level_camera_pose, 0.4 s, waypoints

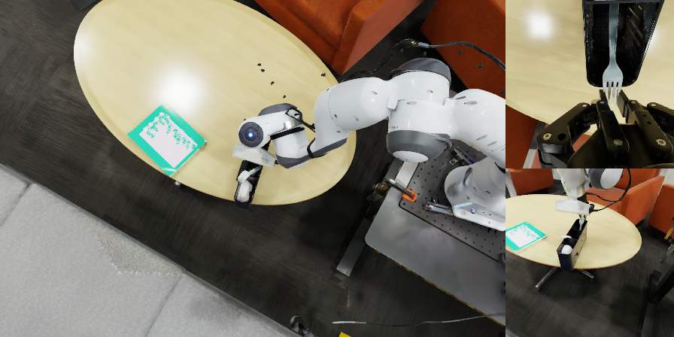R 44 1365 531, 14 90 41, -95 0 32, 21. Camera 1487, 0 96 27, 100 0 0
R511841383514590541405500532021

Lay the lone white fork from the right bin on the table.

R518810394514591540405501532000
